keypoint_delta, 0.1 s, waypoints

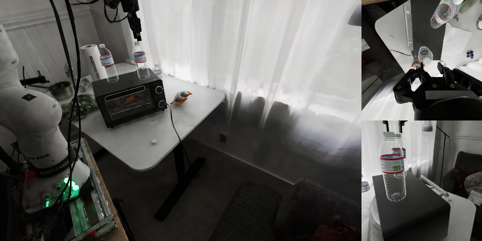R -231 218 945, 0 100 1, -46 -1 89, 50. Camera 632, -4 63 78, 100 6 0

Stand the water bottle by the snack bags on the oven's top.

R500438497495500504498499495
